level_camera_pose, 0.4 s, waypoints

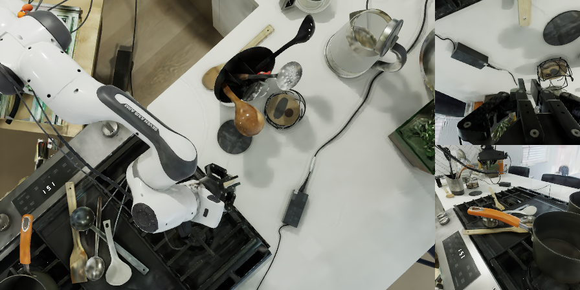R 43 1234 9, 58 78 22, -35 -1 94, 12. Camera 1433, 0 100 9, 100 0 0
R511808252558578522465499594012

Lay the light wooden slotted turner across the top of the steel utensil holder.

R500836249533593518454500589052
